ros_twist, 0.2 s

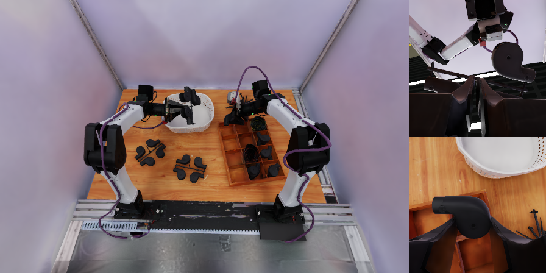R 413 -105 146, 15 81 -57, 99 -8 14, 40. L 379 102 257, 4 -99 -15, 96 0 29, 4. Camera -110 -2 853, 51 3 -86, 2 -100 -2

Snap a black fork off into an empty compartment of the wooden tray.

right_twist: {linear: {x: 0.036, y: -0.104, z: -0.037}, angular: {x: -0.45, y: 0.18, z: -0.14}}
right_gripper: {position: 0.000}
left_twist: {linear: {x: 0.000, y: 0.000, z: 0.000}, angular: {x: 0.00, y: 0.00, z: 0.00}}
left_gripper: {position: 0.000}
